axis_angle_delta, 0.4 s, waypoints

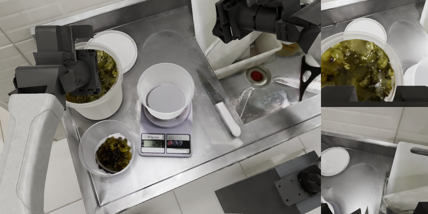R 440 -222 220, 78 21 -59, 25 -97 0, 46. L 424 142 179, 50 -33 -80, -41 -90 12, 17. Camera 84 99 764, 35 -14 -92, -38 -93 0

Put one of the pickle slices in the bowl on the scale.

right gripper: 4.5
left position: -0.8 -0.3 3.7; rotation: -0.21 -0.97 0.08 4.7; gripper: 1.6
